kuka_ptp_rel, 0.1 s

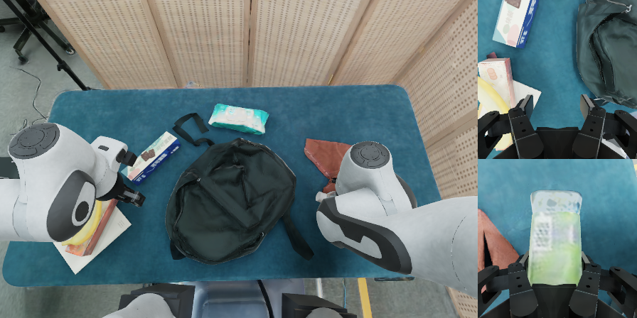R joints -28 -1 22 -160 -26 151 77, 351 -305 83, -10 -21 -97, -97 24 4, 53. L joints -4 -32 16 -167 12 133 -28, 310 306 195, -3 -1 -100, -26 -96 2, 60. Camera 172 -3 856, 38 3 -93, 7 -100 -1

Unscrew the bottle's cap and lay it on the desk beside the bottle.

R: PTP_REL {A1 0.23, A2 -0.30, A3 -0.81, A4 -0.25, A5 4.62, A6 0.59, A7 -5.68}
R: GRIP(13.1)
L: PTP_REL {A1 -1.63, A2 -0.13, A3 -1.10, A4 0.46, A5 -1.05, A6 -0.40, A7 -0.39}
